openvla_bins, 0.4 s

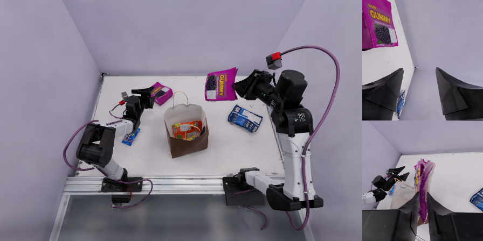R 209 -134 669, -46 -62 63, 84 -7 55, 14. L -161 -151 988, 16 -72 67, 4 -68 -73, 64. Camera 969, 1 -49 -87

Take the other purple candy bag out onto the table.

125 109 159 119 116 146 0 128 128 128 128 128 128 186
